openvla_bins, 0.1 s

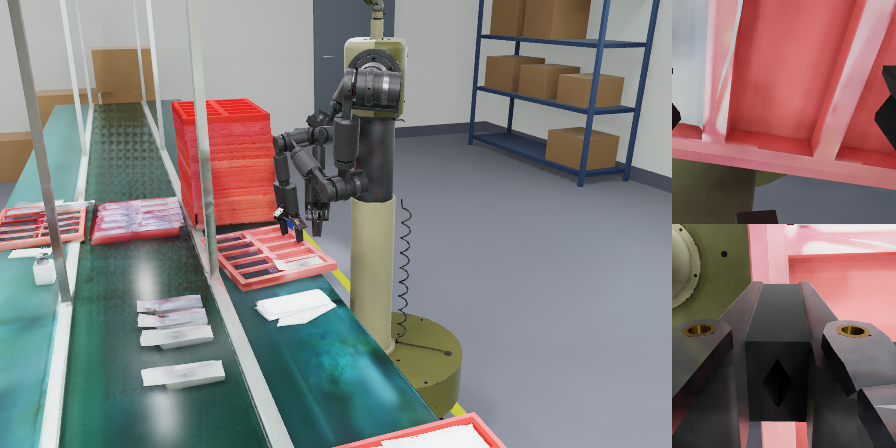R -68 30 2119, -3 100 6, -89 1 -46, 0. L -151 48 2069, 10 90 43, -65 -27 72, 74. Base. Camera 849, 0 -94 -34

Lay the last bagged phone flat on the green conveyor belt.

128 128 128 128 128 128 0 128 128 128 128 128 128 250 127 129 127
